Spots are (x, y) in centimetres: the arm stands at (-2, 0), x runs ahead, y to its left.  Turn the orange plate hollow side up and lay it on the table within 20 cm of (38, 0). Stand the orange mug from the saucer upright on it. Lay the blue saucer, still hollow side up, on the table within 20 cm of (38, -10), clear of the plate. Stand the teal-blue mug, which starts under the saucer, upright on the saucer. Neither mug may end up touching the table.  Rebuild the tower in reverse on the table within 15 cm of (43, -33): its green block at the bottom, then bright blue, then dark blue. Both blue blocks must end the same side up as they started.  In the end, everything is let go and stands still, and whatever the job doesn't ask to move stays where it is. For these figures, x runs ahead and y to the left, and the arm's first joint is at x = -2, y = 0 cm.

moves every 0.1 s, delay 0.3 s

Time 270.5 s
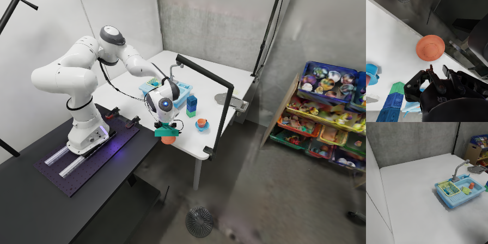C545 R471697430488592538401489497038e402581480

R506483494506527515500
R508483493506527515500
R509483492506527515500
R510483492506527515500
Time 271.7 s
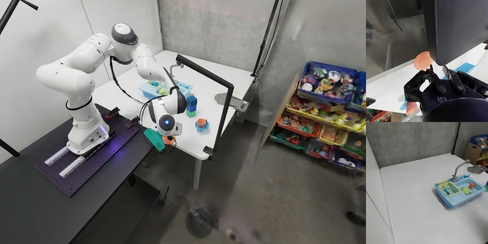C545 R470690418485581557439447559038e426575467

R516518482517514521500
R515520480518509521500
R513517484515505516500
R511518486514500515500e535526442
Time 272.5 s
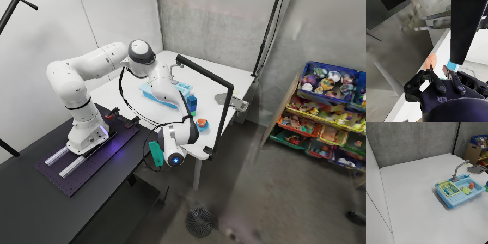C545 R475696409479558579476419553038e450584440

R503510497504499506500e509506474
R501510498502499504500e507501479
R502510499502500503500
R504510499
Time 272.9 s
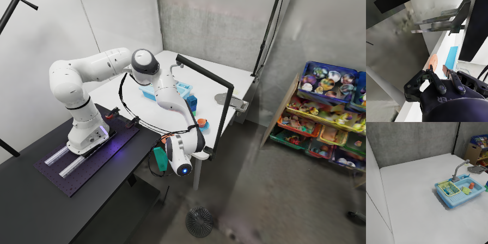C545 R476700408471549582481413545038e454589430

R505508498
R505506497e505494485
R505504497e504494486
R505503498
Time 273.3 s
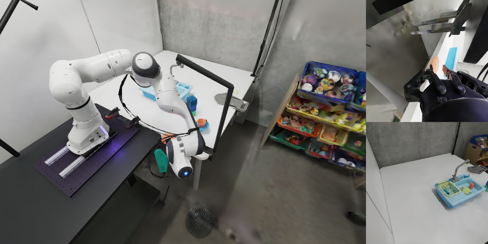C545 R475702408469547583482412543038e455590427

R507500499
R507499499
R507498500
R505497500
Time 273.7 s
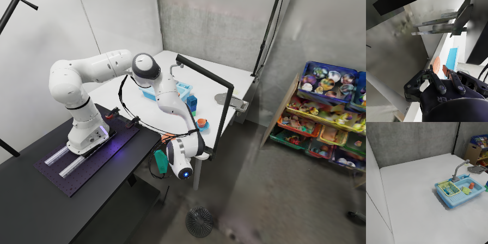C545 R474704407468547582482412543038e456590426

R503497500
hold
hold
R498502501
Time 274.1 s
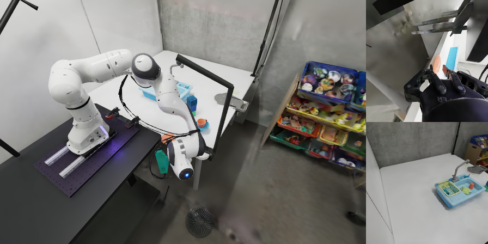C545 R476704407469547583483411543038e456589424

R498502501
R498502501
R498501500
hold
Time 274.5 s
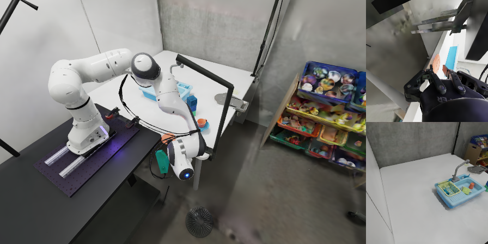C545 R477703407469546583483411543038e457588423

hold
hold
hold
hold
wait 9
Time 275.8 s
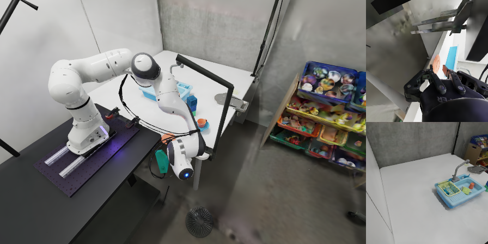C545 R476703408469546583483411543038e457588423

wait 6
R499503506
R497505512
R495508516
R494509520
R493510520e499493505
R494510519e499492503
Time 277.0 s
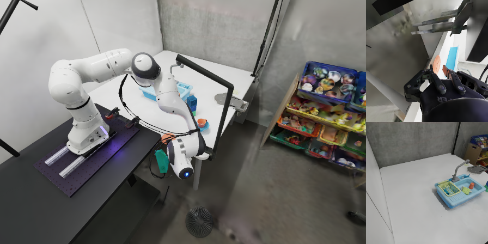C545 R475704408468547583483412544038e456588425

R497506514
R500501510
R503493508501502498500
R503488509501502498500
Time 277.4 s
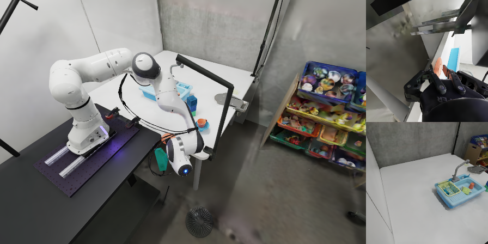C545 R473707413467547582484412544038e455589428

R503485510501502498500
R501483511
R500482510
R499482509
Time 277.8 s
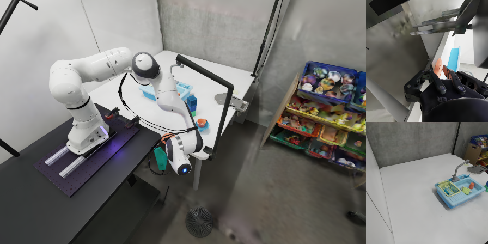C545 R472707414467547582484412544038e455588428

R498481508
R498481506
R498484504
R498488502
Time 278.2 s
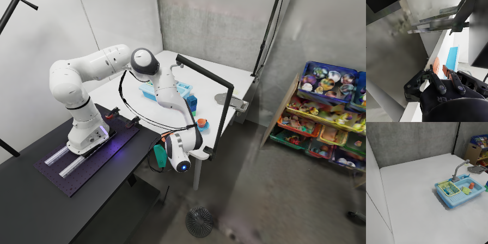C545 R472704417469547583483412544038e455585430

R498491501
R499493500
R499494500
R499494500
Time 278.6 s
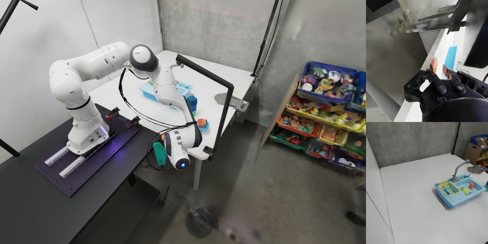C545 R472701418469547583483412544038e454582431

R499494500
R500495500
R500497500
hold
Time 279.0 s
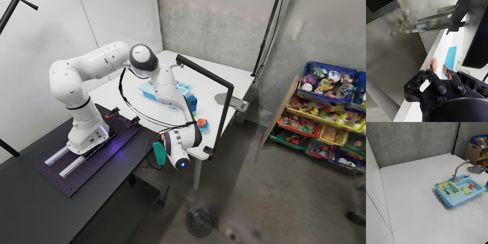C545 R472700418469547583483412544038e454581431

hold
hold
hold
hold
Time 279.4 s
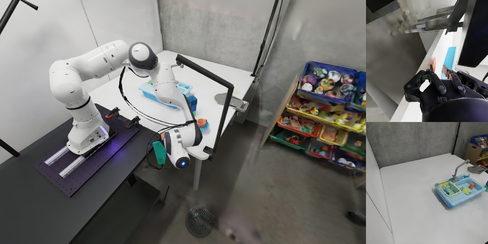C545 R472699418469547583483412544038e454580431

hold
R500501500501500500462
R500501500501500500462
R500501500501500500465
R500501500501500500475
R500501500501500501484
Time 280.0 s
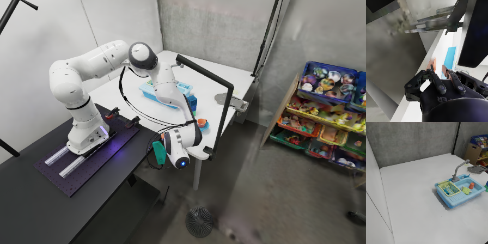C545 R472699418469547583483412544030e454580431

R500502500500500501492
R500502500500500501492
R500502500500500501492
hold
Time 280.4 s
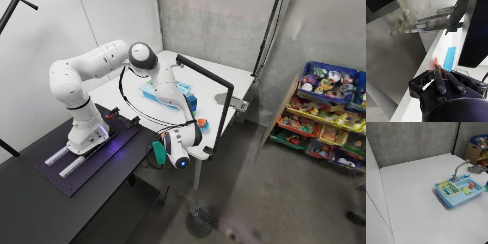C545 R472699418469547583483412544008e454580431

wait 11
R505489511
R509476522
R511467531498502504492
R513460536495504507493
R511459534491507513494
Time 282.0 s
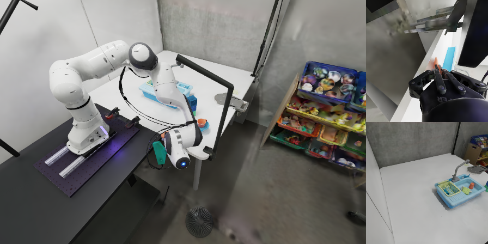C545 R472699419468546583484411543008e454579432

R507462530489509517495
R503466527487511520500
R501469525486513521500
R496473525486513521500
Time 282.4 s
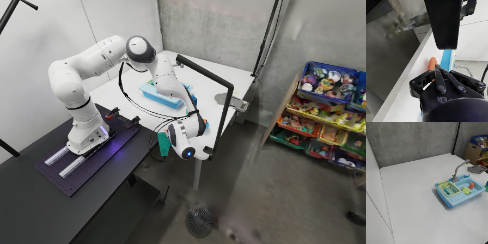C545 R477691428466546582493412547003e451574436

R492475526485514520500
R486478526485514520498
R481481527485514520498
R478483526485515520498
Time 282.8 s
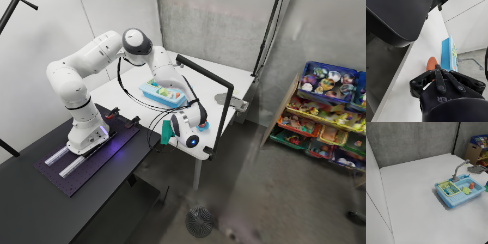C545 R478686436463549579518420558002e447569443

R477485526485515519498
R476486524485516519498
R476487524486516519498
R477487524486517518498
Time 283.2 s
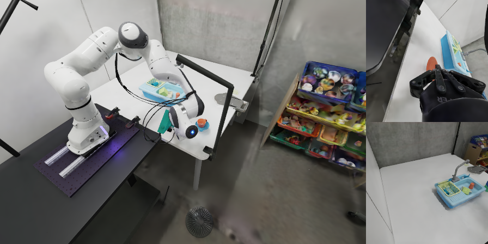C545 R474684443460552575541437566002e441565449

R478488524486517518498
R478488525486518518498
R477489525485518518498
R477489525485518518498
